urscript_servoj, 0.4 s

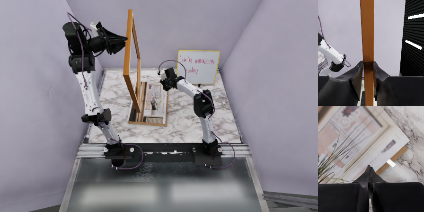R joints 30 128 106 -28 -7 -10, 482 -12 81, 49 44 -75, 66 -75 0, 0. L joints 9 106 150 -39 68 -93, 356 187 591, 53 -85 2, -4 0 100, 20. Camera -187 38 959, 49 -1 -87, 0 -100 1
servoj([0.5254, 2.2374, 1.8581, -0.4844, -0.1300, -0.1697]) # right
rq_move(255) # right
servoj([0.1638, 1.8431, 2.6145, -0.6733, 1.1819, -1.6305]) # left
rq_move(196) # left

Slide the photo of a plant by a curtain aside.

servoj([0.5776, 2.3398, 1.9515, -0.4892, -0.1537, -0.1906]) # right
servoj([0.1636, 1.8467, 2.6119, -0.7126, 1.1908, -1.6313]) # left
rq_move(255) # left
